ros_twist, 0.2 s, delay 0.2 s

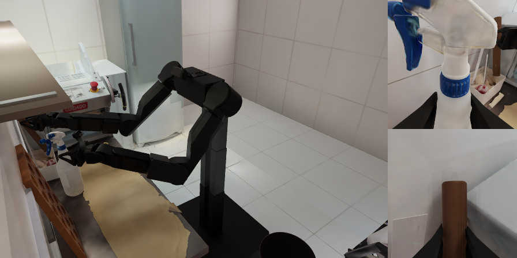R 724 -402 265, 92 -40 3, -40 -92 -1, 25. L 624 -74 226, 76 -65 -8, -65 -76 3, 40. Camera 733 1026 867, -50 -72 -48, -82 57 0

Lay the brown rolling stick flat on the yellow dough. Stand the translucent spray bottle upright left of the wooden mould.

right_twist: {linear: {x: -0.003, y: 0.000, z: 0.018}, angular: {x: 0.00, y: 0.00, z: 0.00}}
right_gripper: {position: 0.013}
left_twist: {linear: {x: -0.003, y: -0.007, z: 0.008}, angular: {x: -0.04, y: 0.00, z: -0.02}}
left_gripper: {position: 0.029}
